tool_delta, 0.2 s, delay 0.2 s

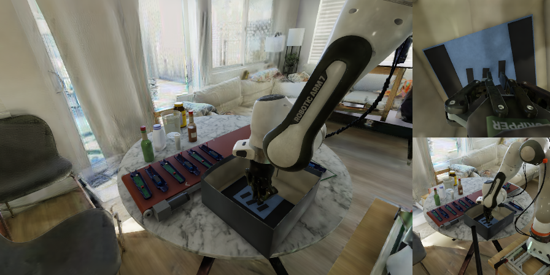R 160 476 460, 1 100 -1, 39 -1 -92, 23. Camera 510, -1 46 89, 100 3 0

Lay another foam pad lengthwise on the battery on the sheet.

R491484499503499499501
